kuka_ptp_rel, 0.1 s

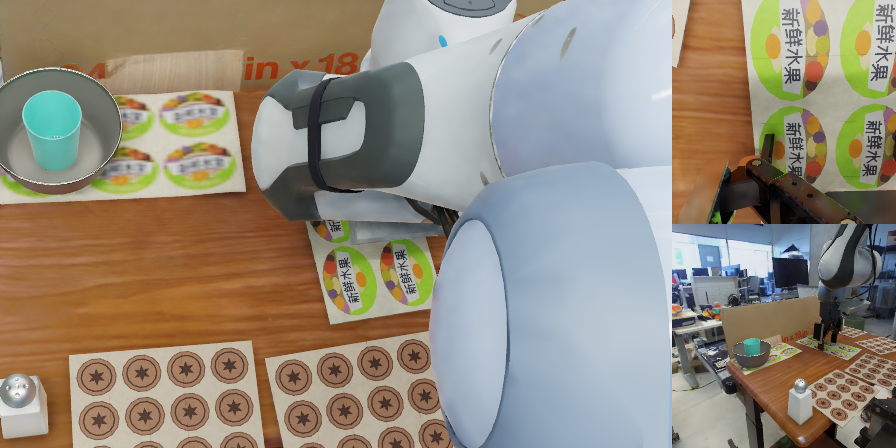R joints -1 37 -2 -117 0 154 -11, 588 -25 3, 0 -1 -100, -14 99 -1, 85. Camera 159 196 861, 43 -20 -88, -8 -98 19

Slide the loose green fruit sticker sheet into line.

PTP_REL {A1 0.08, A2 0.34, A3 -0.16, A4 0.65, A5 0.38, A6 -0.24, A7 0.96}
